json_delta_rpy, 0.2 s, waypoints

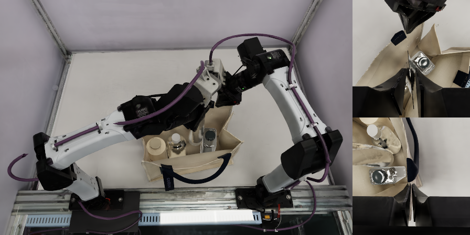R 263 -133 248, 4 70 -71, 98 -18 -11, 4. L 189 -68 306, 57 -59 -58, -73 -68 -2, 15. Camera -186 -8 946, 49 2 -87, -1 -100 -3

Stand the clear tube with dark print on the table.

{"right": {"grip": 0.00}, "left": {"position": {"x": -3.7, "y": 18.4, "z": 70.1}, "rotation": {"roll": -1.8, "pitch": -1.2, "yaw": 0.0}, "grip": 0.00}}
